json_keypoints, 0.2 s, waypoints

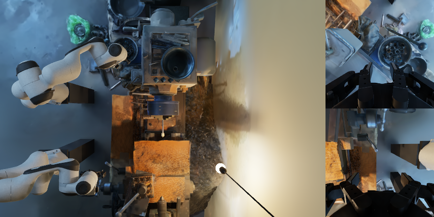R 321 -253 309, -5 1 -100, -100 1 5, 85. L 482 474 197, 3 7 -100, -71 71 3, 36. Camera 689 141 1981, 3 0 -100, 100 1 3
{"right": {"points": [326.4, -253.9, 428.7, 373.0, -253.5, 306.3, 268.2, -252.4, 311.4]}, "left": {"points": [478.6, 464.6, 316.7, 462.1, 493.4, 198.1, 501.8, 453.6, 196.2]}}

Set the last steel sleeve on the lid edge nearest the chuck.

{"left": {"points": [481.0, 491.1, 282.9, 463.8, 524.3, 165.5, 503.7, 484.7, 162.0]}}
